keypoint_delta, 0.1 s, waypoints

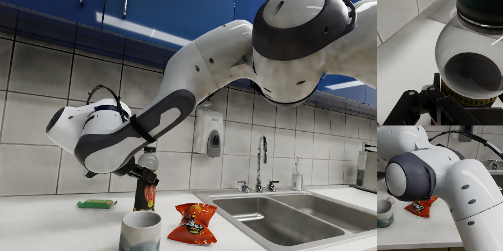R -121 161 655, 52 50 69, 80 0 -60, 68. Camera 291, -1 -6 100, 100 -9 0

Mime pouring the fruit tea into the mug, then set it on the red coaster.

R497509502530499476467500524
